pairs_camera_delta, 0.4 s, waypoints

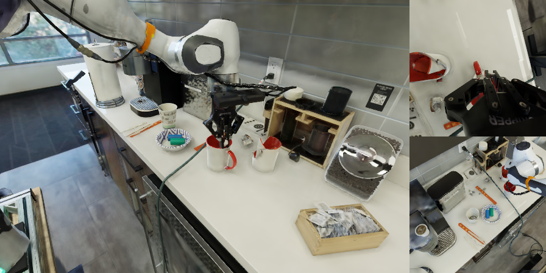R 64 22 665, 6 93 37, -93 18 -31, 13. Camera 515, 1 -84 -54

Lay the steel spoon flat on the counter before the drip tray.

position x=+4 y=-18 z=-18 grip=-13
